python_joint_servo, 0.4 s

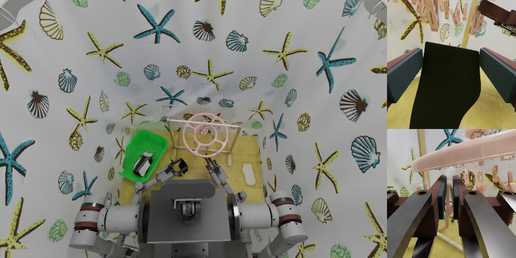R joints 72 -95 -89 -93 -55 -46 50, 404 -110 246, 81 53 26, 54 -84 0, 8. L joints 99 96 -76 -95 -79 43 82, 386 34 177, 54 -84 -6, -83 -55 13, 66. Camera -95 -10 1450, 50 -2 -86, -2 -100 1
right.servo_j([1.264, -1.659, -1.546, -1.621, -0.959, -0.799, 0.877])
right.gripper.move(0.008)
left.servo_j([1.736, 1.680, -1.318, -1.665, -1.380, 0.756, 1.435])
left.gripper.move(0.066)

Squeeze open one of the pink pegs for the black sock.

right.gripper.move(0.000)
left.servo_j([1.595, 1.727, -1.007, -1.468, -1.359, 0.423, 1.418])
left.gripper.move(0.061)
